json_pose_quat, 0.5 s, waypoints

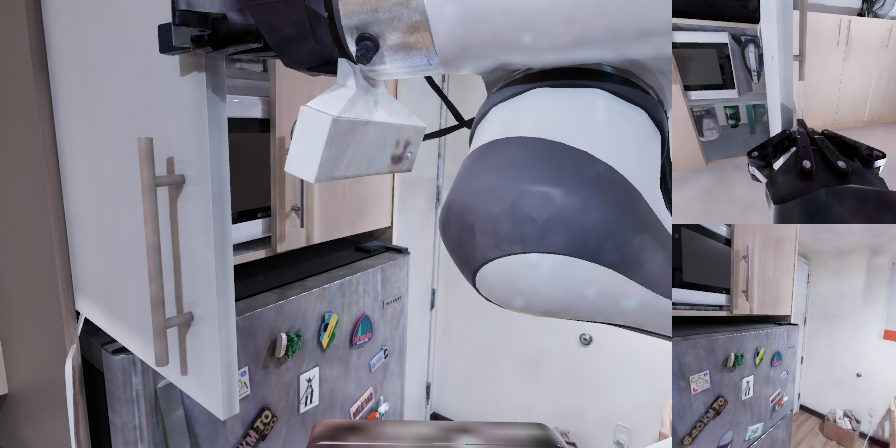R 339 541 308, 97 24 -3, -23 97 4, 0. Camera -20 723 243, 70 -69 -20, -70 -71 0
{"arm": {"position": [0.339, 0.541, 0.308], "rotation": [0.688, -0.070, 0.716, 0.098], "gripper": 0.000}}

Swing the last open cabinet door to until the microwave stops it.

{"arm": {"position": [0.362, 0.446, 0.284], "rotation": [0.654, -0.072, 0.750, 0.065]}}
